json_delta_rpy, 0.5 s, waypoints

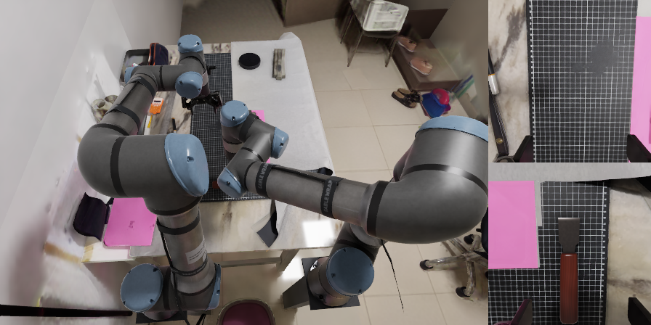R 376 9 144, -1 1 -100, -100 1 1, 88. L 635 127 172, 0 0 -100, -1 -100 0, 88. Camera -98 7 987, 51 -3 -86, -7 -100 -1

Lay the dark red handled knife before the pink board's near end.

{"done": true}
